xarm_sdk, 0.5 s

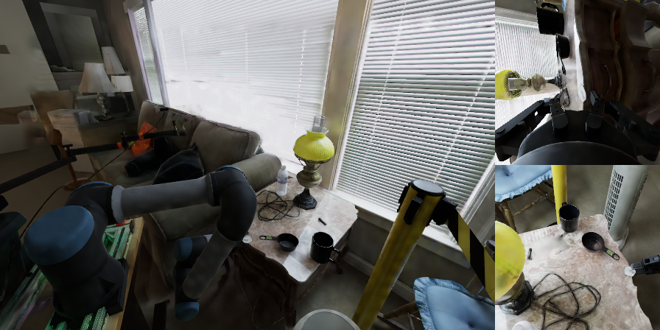R 493 150 21, 93 15 -35, -34 -5 -94, 56. Camera 258 -466 732, 34 82 -45, 92 -39 0
arm.set_servo_cartesian([493.3, 149.8, 21.0, -110.4, 0.1, -80.7])
arm.set_gripper_position(560)

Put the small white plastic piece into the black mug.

arm.set_servo_cartesian([488.2, 149.4, 15.0, -105.3, 0.1, -80.7])
arm.set_gripper_position(562)
